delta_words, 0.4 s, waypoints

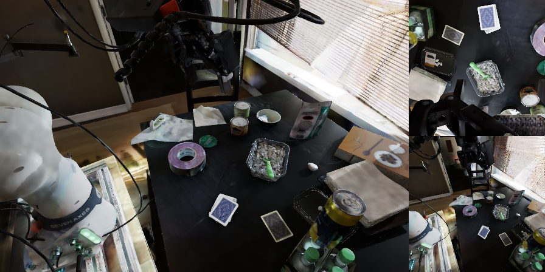R 4 188 364, 24 97 5, -69 14 71, 88. Camera 647, -2 66 75, 100 3 0

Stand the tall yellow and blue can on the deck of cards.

R right 137 down 52 near 91 tipnear 3 ccw 8 tipleft 8
